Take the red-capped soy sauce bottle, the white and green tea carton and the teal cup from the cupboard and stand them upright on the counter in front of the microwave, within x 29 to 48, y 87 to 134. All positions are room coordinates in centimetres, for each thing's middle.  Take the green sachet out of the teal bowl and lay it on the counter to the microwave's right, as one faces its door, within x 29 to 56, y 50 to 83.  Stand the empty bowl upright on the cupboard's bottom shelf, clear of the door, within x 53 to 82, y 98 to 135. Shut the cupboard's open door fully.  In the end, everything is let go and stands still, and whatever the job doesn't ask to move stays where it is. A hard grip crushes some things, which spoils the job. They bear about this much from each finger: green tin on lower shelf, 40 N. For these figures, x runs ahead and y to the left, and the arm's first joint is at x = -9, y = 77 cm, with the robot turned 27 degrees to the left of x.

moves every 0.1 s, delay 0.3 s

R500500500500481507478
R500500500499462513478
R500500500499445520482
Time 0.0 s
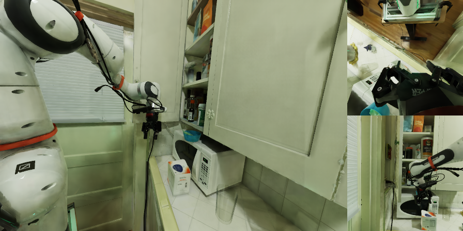C508 R469562403501594466424523561088e417467321

R500500500499436523492
R500500500499431525500
R500500500499429525500
R500499499499427526500
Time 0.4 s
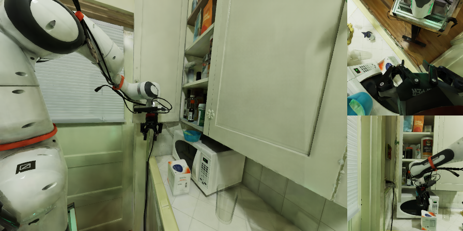C508 R469562403501594466402509520066e417467321

R500499499498426526500
R502496501499445517500
R503492502499463508500
R508484506501473499500
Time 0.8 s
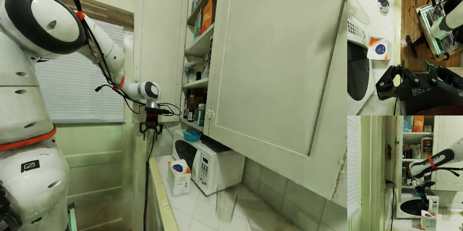C508 R469562403501594467415483450066e418467321

R512476510503476494500
R515469515505475491500
R516465517507475489500
R517464518507475488500
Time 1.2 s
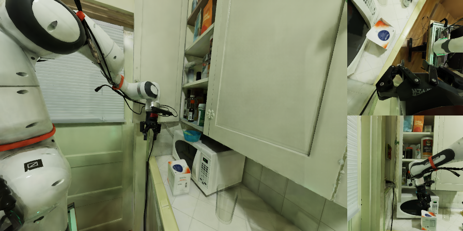C508 R470560404506594467438478425066e418467320

R518464518507475487500
R519465519507475487500
R519467520506474487500
R520468520506475486500
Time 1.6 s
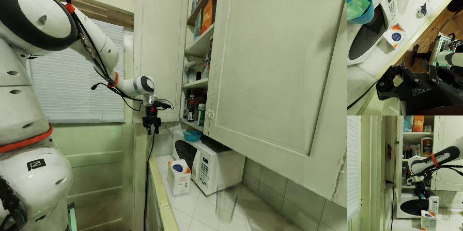C508 R475551409522595476456488411066e415466316

R521469520506475486500
R522469522506475486500
R523469522506475486500
R525468524505476485500
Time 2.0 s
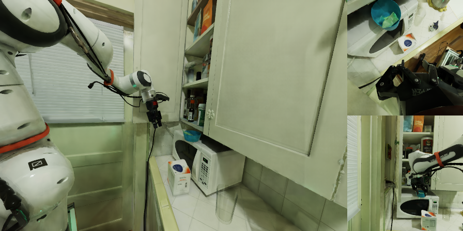C508 R481542416538592489478497402066e413466313

R527468525505476485500
R528470527505478485500
R529472528504479486500
R524478523503483488500
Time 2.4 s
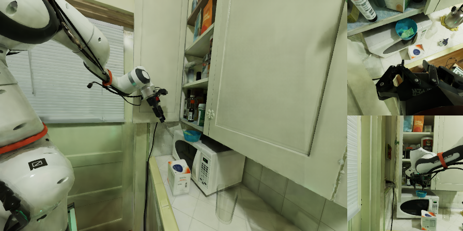C508 R489533425551586504502503400066e412466310

R525480525503485488500
R528481529503486488500
R530482531503486488500
R534482534503488488500
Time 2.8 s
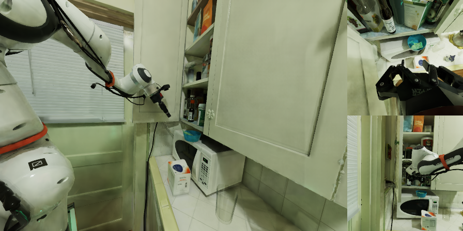C508 R496525432560578517520506402066e412466310

R538481536502489488500
R540480539502489487500
R531484531502492490500
R529486530502493491500
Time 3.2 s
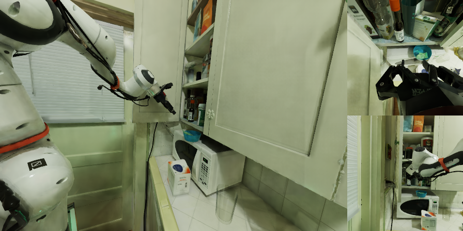C508 R504521439566570527533505406066e415466313

R527486528502494492500
R526485527502494492500
R525486525502495493500
R522488522502495493500
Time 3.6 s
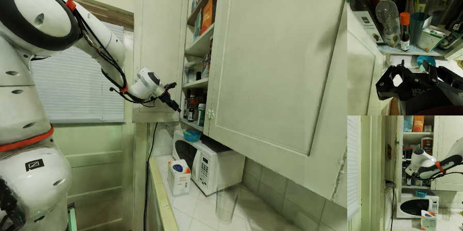C508 R512518447570564532540502408066e419466319

R518489519502496494500
R515490516502497495500
R514490515503497496500
R513490514503498496500
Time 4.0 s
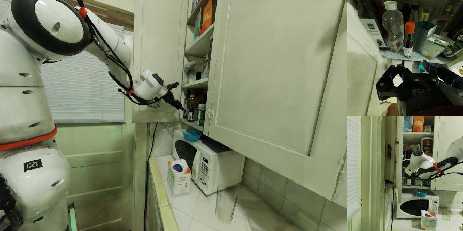C508 R517516452572560535544500410066e422467323

R513491513503498496500
R513491513503498497500
R511492512503498497500
R509493510503499498500
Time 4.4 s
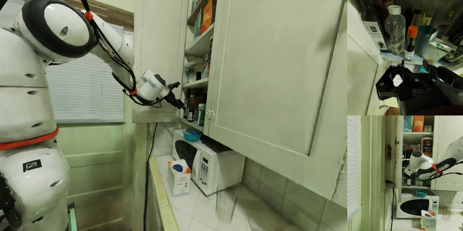C508 R519515454573557537546499411066e424467325

R507493508503499498500
R506493507503499499500
R506493506503499499500
R506494505
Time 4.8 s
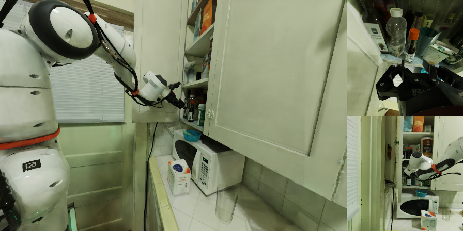C508 R521515456574556538547498412066e425468326

R505496504
R503498503
R501499502
hold
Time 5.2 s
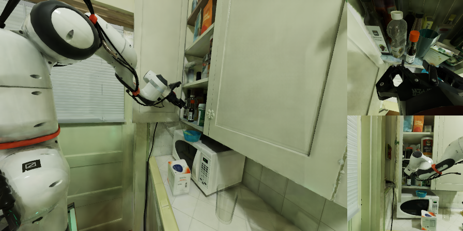C508 R522513457574555539547500412066e425468326

hold
hold
hold
hold
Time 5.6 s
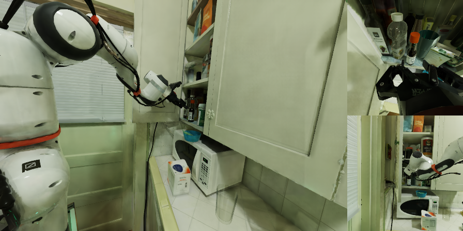C508 R522513457574555540547500412066e426468327

R505504501501501497500
R510508503503501493500
R519516507505500491500
R525523510505500490500
R520520508504500494500
R520516510503500497500
R519509512
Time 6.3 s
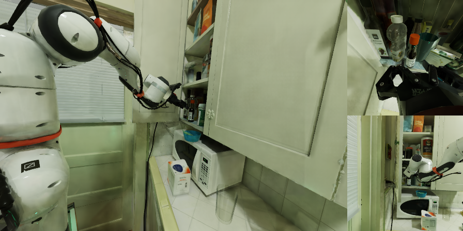C508 R527516459579546541547499412066e428469329

R515503511
R515503511
R514503510
R513503509
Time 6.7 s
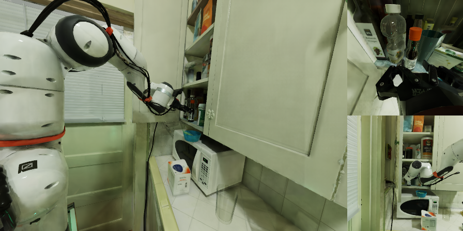C508 R532521461580543542547500412066e432470333

R512503508
R511502507
R510502507
R509501506
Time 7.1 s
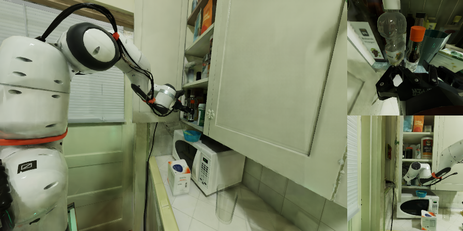C508 R536523463580543542547500412066e434471336

R509501506
R508501505
R506500504
R504499503
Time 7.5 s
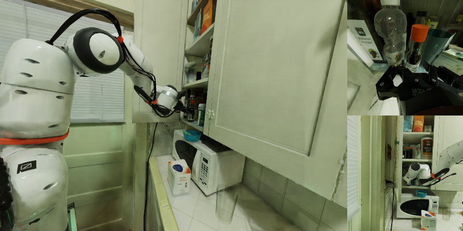C508 R538524464580543542547500412066e436472337

R502498502
R501497501
R501498501
hold
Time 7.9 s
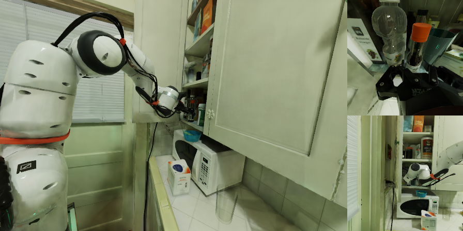C508 R539525465580543542547500412066e437473338

hold
hold
hold
R500500500500500500460
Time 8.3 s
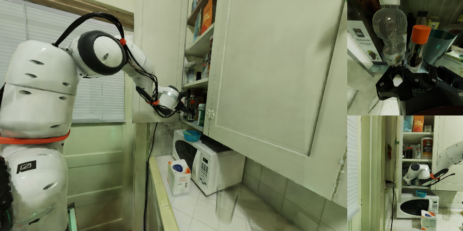C508 R539524465580542542547500412066e437473339

R500500500500500500460
R500500500500500500460
R500500500500500500460
R500500500500500500460
R500500500500500500460
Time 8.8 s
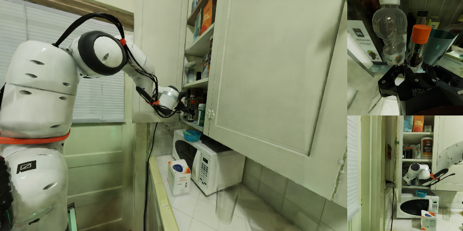C508 R539524465580542542547500412046e437473339

R500500500500500500460
hold
hold
hold
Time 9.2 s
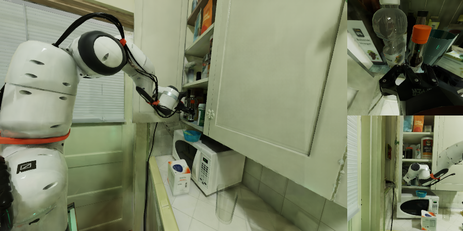C508 R539524465580542543547500412045e437473338

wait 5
R494493497
R488486495
R474484489500498500490
R463483484500497500490
R461484480499497500490
R460485476
R463487476499498499490
R466489477
R470490479
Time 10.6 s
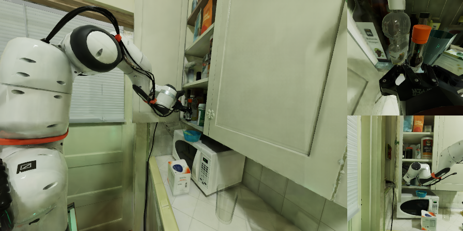C508 R532522464578542546550500413045e434471335

R474490481500499499490
R479491484
R482491486
R483490487
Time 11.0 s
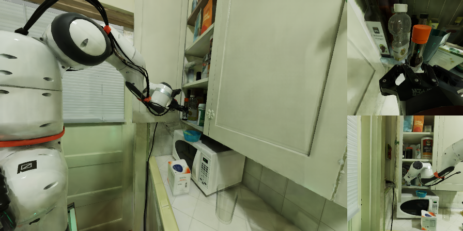C508 R525521461577543547552500415045e429469330

R482490488
R482489488500500499490
R483489488
R486489488
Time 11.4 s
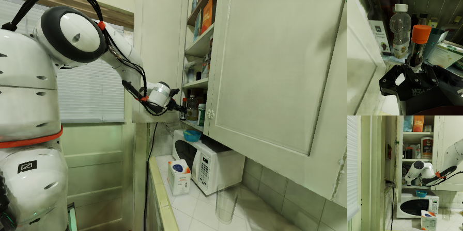C508 R522521460577543547553500415045e427468328

R489490489
R490491490
R491491491
R491491491
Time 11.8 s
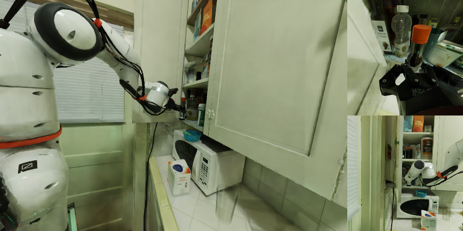C508 R520521459577543548553500415045e426468327

R492492492
R495494493
R498498495
R500501497
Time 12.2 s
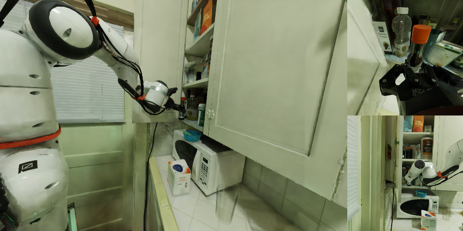C508 R519519458577542548553500415045e425468325

R502502499
R502502501
R502501502
R502500503
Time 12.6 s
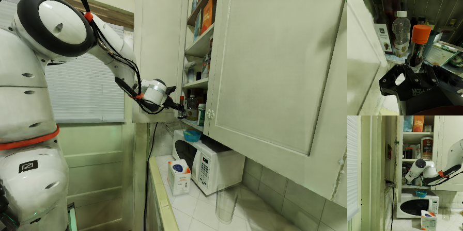C508 R518518456577542548553500415045e423467324

R502500503
R501500503
R501500503
R501500503
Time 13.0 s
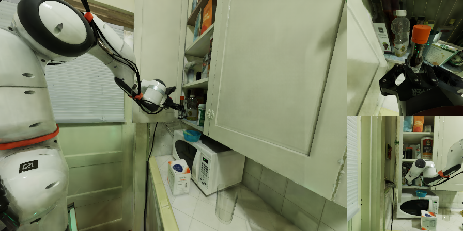C508 R518519456577542547552500415045e423467324

R502500503
R497507496
R491514488
R485522478500501500490
R479528470501502499490
R475528463502503499490
R479517468502503499490
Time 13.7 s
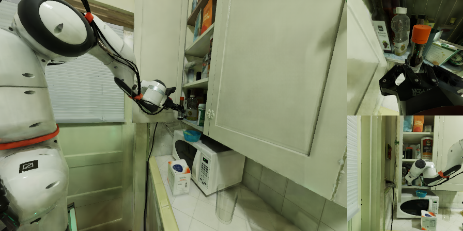C508 R517522455577544547552499415045e423467323

R480518467502503498490
R481521467502503498490
R480529465502503498490
R484523471502502498490
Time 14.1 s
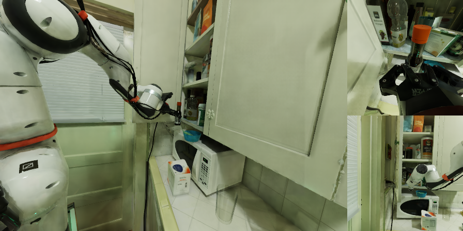C508 R512530448578545545550499414045e420467320

R486526474502502498490
R489529476502503498490
R489536477502503498490
R491528481502502498490
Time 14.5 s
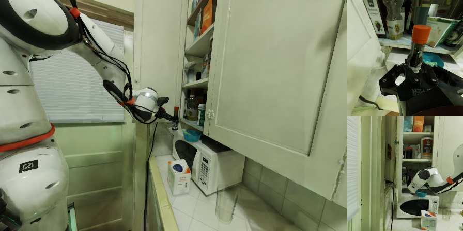C508 R507539442579545543548499412045e417466318

R494531486502502498490
R497535491502502498490
R499543494502502498490
R499536497
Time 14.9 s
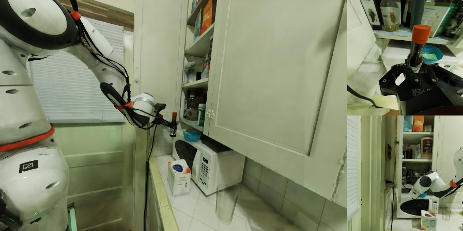C508 R505549437580544540545499411045e417466318

R501538500
R502539503502500499490
R503544504503501499490
R502535504
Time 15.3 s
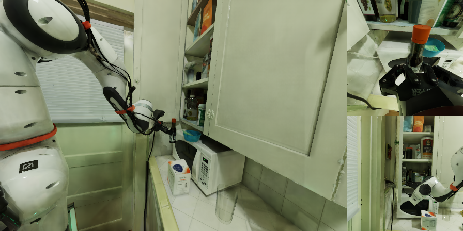C508 R505560435582544538543498410045e420467323

R502537506
R504538509503500500490
R505540511
R506544514502500500490
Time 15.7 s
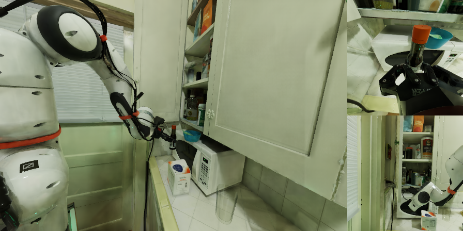C508 R506572435583543536541498409045e425468329

R506547517
R506544518503500499490
R506545520503500499490
R507546521
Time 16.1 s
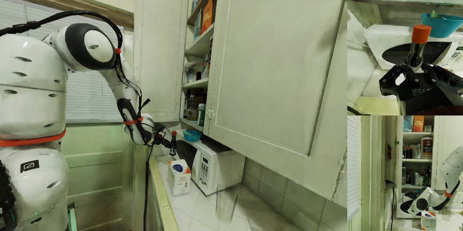C508 R508584437583544534539498408045e431472337

R506540520503499500490
R506539519503499500490
R506535517503499500490
R505531516503499500490
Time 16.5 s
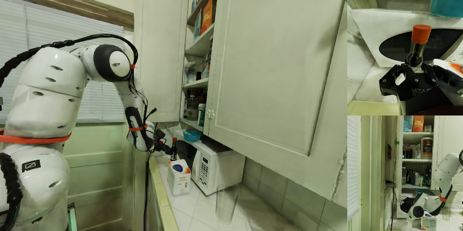C508 R510597441584543532537497407045e438477347

R503525513503499500490
R502521511503498500490
R502517508503498499490
R502514506504498499490
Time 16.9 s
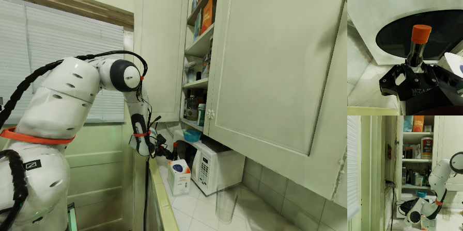C508 R512606444584544531536497407045e443483355

R501513505504498499490
R500511504503497500490
R500510504503497500490
R500509503503498500490
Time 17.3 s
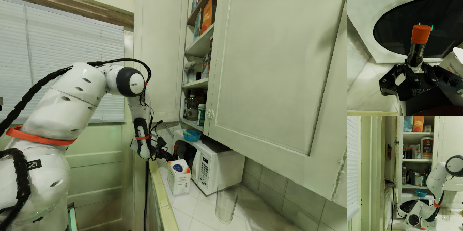C508 R513611445585543531535497406045e446486358

R500509503503498500490
R500507502503498499490
R500504502503498499490
R499502502503497499490
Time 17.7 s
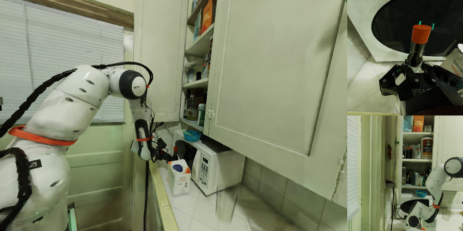C508 R513614445585544531535497407045e447488360

R499501502503497500490
R499501502503497500490
R499501501503498500490
R499501500503498500490
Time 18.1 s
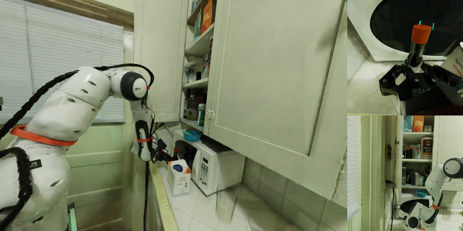C508 R513615446585543531535497407045e447489360

R499501499
R499501498
R498501497
R498501497
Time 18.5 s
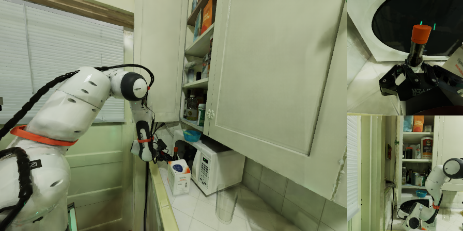C508 R513615447584542534537500407045e447489361

R498501497
R498501497
R498501497499500501540
R498501497499500501540
R498501497499500501540
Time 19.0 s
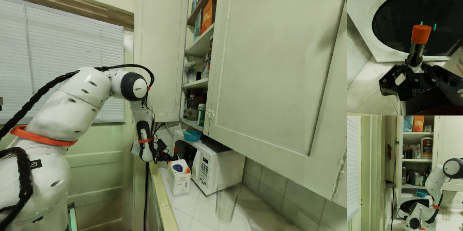C508 R513615447584542534538500407045e448489361

R498500498500500501534
R499498499500500500524
R500498500500500500515
R500498501500500500505
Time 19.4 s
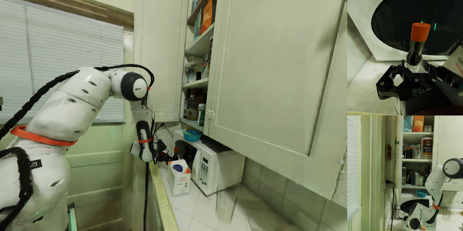C508 R513616446584542534538500407074e447489361

hold
hold
hold
hold
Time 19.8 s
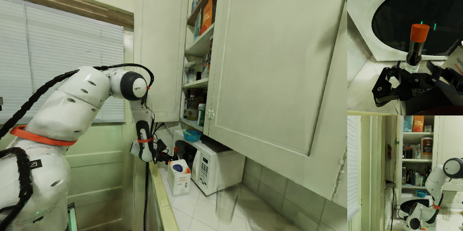C508 R513615446584542534538500407088e447489360

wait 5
R491496497
R482490494
R470480489
R462471484
R467454481499502502500
R476440478498503503500
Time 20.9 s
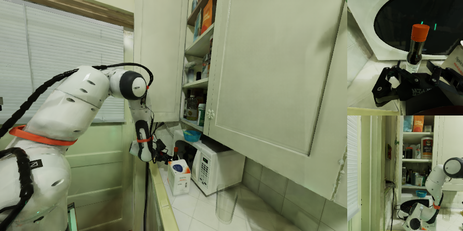C508 R509614446584542535538500408088e445486359

R489427477497504504500
R498420477497504505500
R504418476496505506500
R507419475496505507500
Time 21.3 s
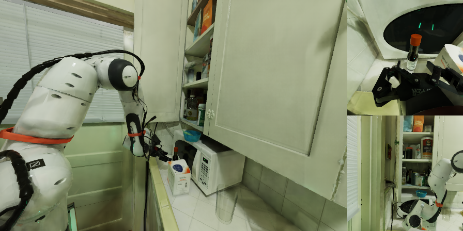C508 R501601442583545532536501407088e437478350

R509422477497507509500
R509424479497508509500
R511426482498511510500
R513427486498512511500
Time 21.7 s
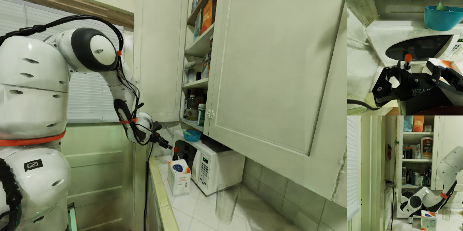C508 R502576438581552526530501405088e427470333

R522430493499514511500
R532433497499516510500
R545443502499517509500
R554452507498516508500
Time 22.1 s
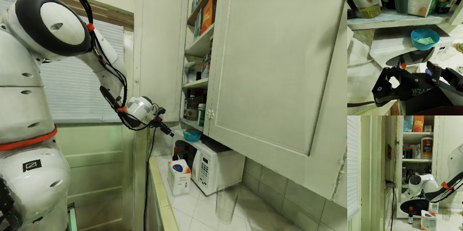C508 R505552434577561517518505402088e419467322

R562461512498516508500
R567467517498516507500
R561482520498514507500
R551494521498511506500
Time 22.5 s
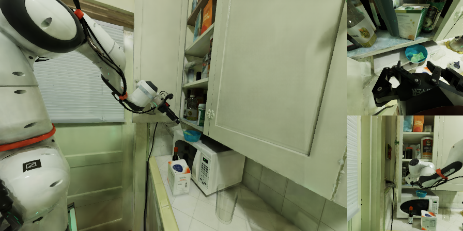C508 R517532432575566506501509400088e420467322

R540503520497509506500
R531506517497507505500
R525505513497506504500
R521506510497505504500
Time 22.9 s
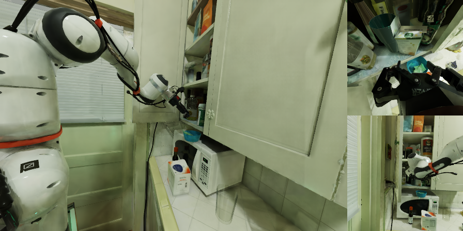C508 R532525436573568499489510401088e428469330

R518507508497505504500
R516508507497504504500
R516509506497504504500
R516510506498504504500
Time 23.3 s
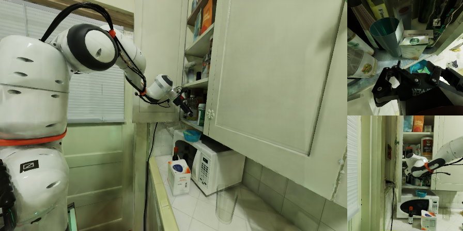C508 R537525439572569495484510402088e433471336

R515510505498504504500
R512509504498503504500
R509508503497503504500
R507508501497502503500
